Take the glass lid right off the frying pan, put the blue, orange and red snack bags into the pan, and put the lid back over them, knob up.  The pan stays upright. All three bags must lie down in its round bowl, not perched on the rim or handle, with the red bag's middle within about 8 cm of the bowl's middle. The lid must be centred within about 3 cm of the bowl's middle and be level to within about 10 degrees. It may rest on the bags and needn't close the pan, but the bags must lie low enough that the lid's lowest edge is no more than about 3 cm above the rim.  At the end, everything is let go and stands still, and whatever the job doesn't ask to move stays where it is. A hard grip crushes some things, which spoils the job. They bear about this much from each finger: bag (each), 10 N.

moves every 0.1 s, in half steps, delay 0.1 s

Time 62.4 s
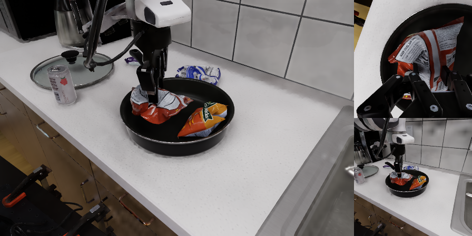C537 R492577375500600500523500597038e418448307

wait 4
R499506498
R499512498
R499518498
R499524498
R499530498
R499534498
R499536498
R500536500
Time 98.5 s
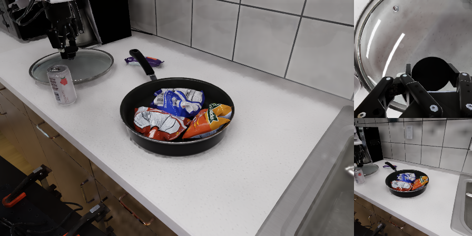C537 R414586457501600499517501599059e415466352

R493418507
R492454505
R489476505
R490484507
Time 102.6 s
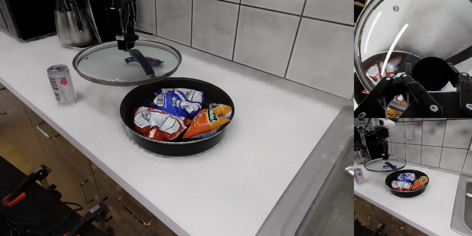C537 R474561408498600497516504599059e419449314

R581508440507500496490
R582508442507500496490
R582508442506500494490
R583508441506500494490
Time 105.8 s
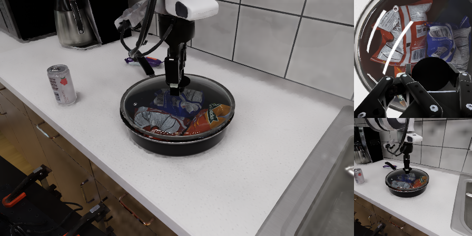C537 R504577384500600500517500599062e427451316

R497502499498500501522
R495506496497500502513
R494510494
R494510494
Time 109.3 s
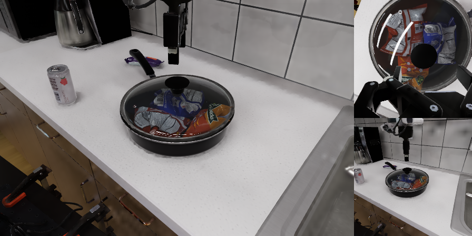C537 R504559384500600499517501599088e422449309

hold
hold
hold
hold
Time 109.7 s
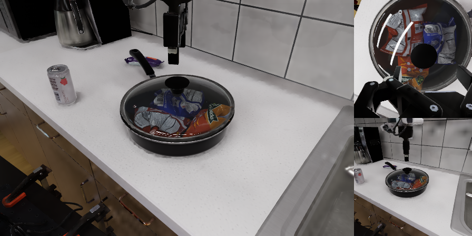C537 R504559384500600499517501599088e422449309

hold
hold
hold
hold
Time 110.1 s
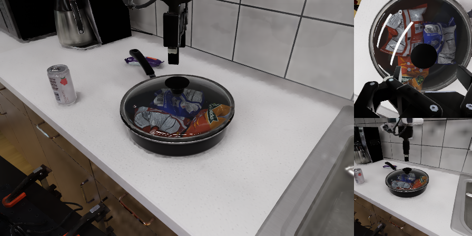C537 R504559384500600499517501599088e422449309

hold
hold
hold
hold
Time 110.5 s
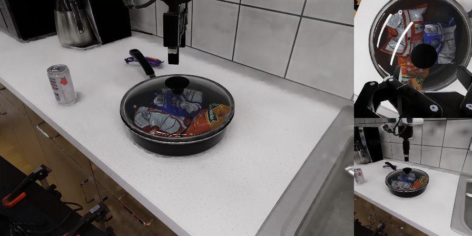C537 R504559384500600499517501599088e422449309

done
